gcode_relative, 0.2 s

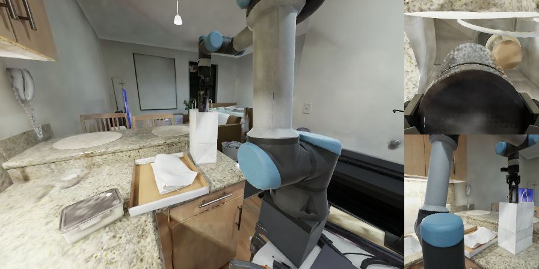R 593 -8 328, 3 -1 -100, 96 -27 4, 64. Camera -130 440 323, 82 -50 -29, -52 -86 1

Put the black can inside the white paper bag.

G91 G1 X-3.4 Y0.1 Z-34.3 A0.1 B0.7 C0.0 S23.7
